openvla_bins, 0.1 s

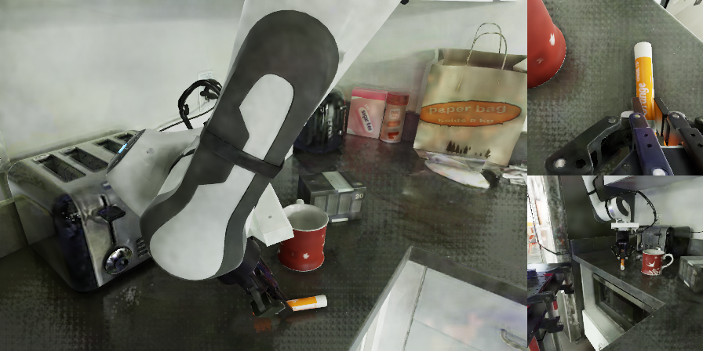R 31 206 574, 56 68 47, 21 44 -88, 16. Camera 460, 2 -89 -45

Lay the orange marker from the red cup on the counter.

127 129 129 127 128 128 0
